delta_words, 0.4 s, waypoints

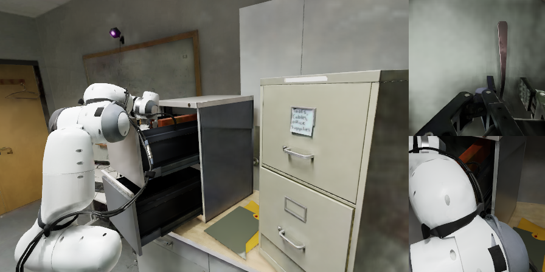R -339 363 1061, -20 98 -8, -86 -14 50, 32. Camera 760, -1 24 97, 100 5 0

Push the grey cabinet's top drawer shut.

R left 4 up 161 near 7 tipaway 8 cw 4 close 1
